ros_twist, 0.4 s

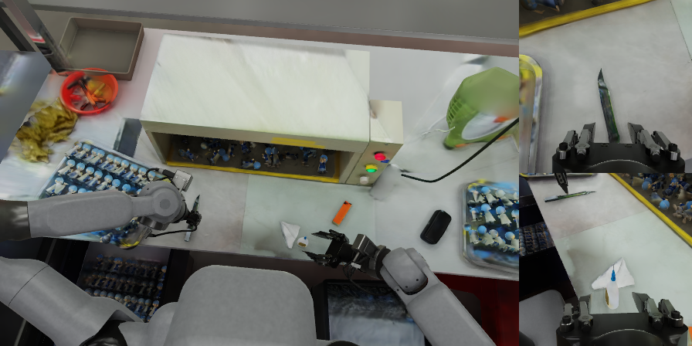R 298 -182 51, 30 64 -71, 91 -42 0, 55. L 347 172 36, 17 -6 -98, -30 -95 0, 44. Camera 51 -46 1124, 39 2 -92, 9 -100 1

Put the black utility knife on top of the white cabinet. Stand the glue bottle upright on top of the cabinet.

right_twist: {linear: {x: 0.006, y: 0.012, z: -0.015}, angular: {x: 0.00, y: 0.00, z: 0.00}}
right_gripper: {position: 0.054}
left_twist: {linear: {x: 0.005, y: -0.001, z: -0.016}, angular: {x: 0.00, y: 0.00, z: 0.00}}
left_gripper: {position: 0.044}
